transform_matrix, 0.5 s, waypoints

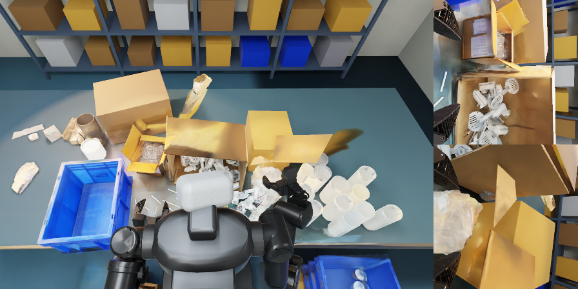R 385 -342 216, 81 19 -56, 26 -96 5, 92. L 266 232 199, 95 -14 -28, -15 -99 -2, 92. Camera -189 -20 1315, 56 -3 -82, -3 -100 2
right matrix: 0.533 0.259 0.805 0.385 0.183 -0.965 0.189 -0.342 0.826 0.047 -0.562 0.216; gripper: 0.092
left matrix: 0.275 -0.148 0.950 0.266 -0.059 -0.989 -0.137 0.232 0.960 -0.018 -0.280 0.199; gripper: 0.092

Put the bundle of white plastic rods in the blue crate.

left matrix: 0.306 -0.336 0.891 0.273 -0.208 -0.937 -0.282 0.235 0.929 -0.099 -0.357 0.187; gripper: 0.031
